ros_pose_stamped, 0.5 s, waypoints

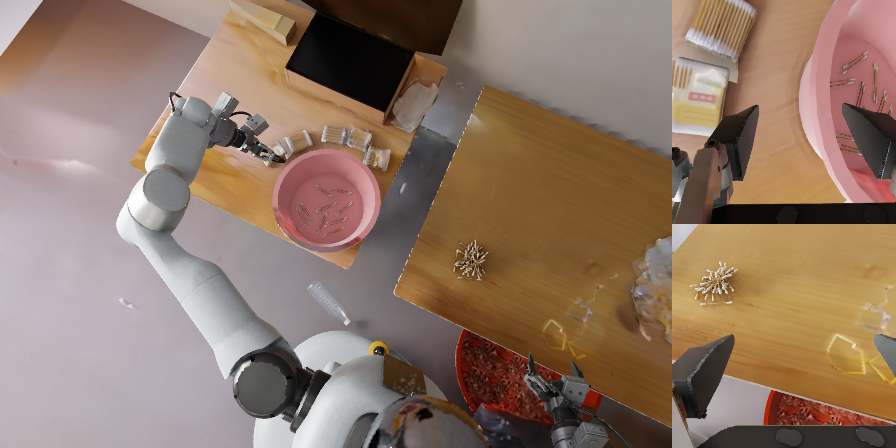R 291 -338 196, 77 21 -60, 27 -96 0, 98. L 488 519 123, 26 -53 -81, -31 -84 45, 62. Camera 109 138 1314, 22 11 -97, 44 -90 -1
right_pose: {position: {x: 0.2914, y: -0.3384, z: 0.1963}, orientation: {x: -0.885, y: -0.120, z: -0.445, w: 0.059}}
right_gripper: {position: 0.0984}
left_pose: {position: {x: 0.4878, y: 0.5190, z: 0.1231}, orientation: {x: 0.944, y: -0.116, z: 0.169, w: 0.258}}
left_gripper: {position: 0.0623}

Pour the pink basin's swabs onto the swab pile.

left_pose: {position: {x: 0.4769, y: 0.5093, z: 0.1271}, orientation: {x: 0.936, y: -0.084, z: 0.161, w: 0.300}}
left_gripper: {position: 0.0550}
